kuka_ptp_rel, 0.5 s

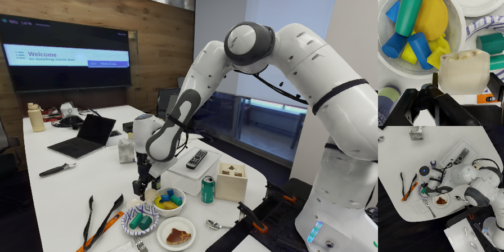R joints 8 48 16 -107 -26 150 22, 553 260 104, -2 -1 -100, -32 95 0, 70. Camera -34 567 641, 71 -63 -33, -66 -75 3

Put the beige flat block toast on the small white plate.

PTP_REL {A1 1.64, A2 -4.55, A3 -1.47, A4 -10.62, A5 -2.67, A6 6.32, A7 4.95}
GRIP(29.8)
